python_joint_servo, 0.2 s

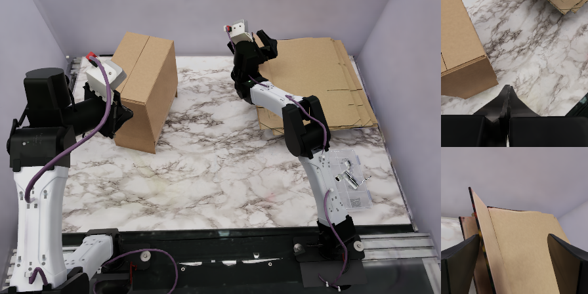R joints 25 142 112 31 48 -40, 641 -163 180, 92 -39 0, -31 -72 62, 84. L joints 1 57 80 -54 38 20, 245 218 346, 68 -60 -42, -66 -75 0, 0. Camera -193 53 933, 50 -6 -86, -5 -100 4
right.servo_j([0.432, 2.478, 1.959, 0.549, 0.830, -0.693])
right.gripper.move(0.084)
left.servo_j([0.011, 0.996, 1.392, -0.940, 0.661, 0.344])
left.gripper.move(0.000)

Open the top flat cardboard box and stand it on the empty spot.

right.servo_j([0.433, 2.471, 1.948, 0.549, 0.779, -0.693])
right.gripper.move(0.085)
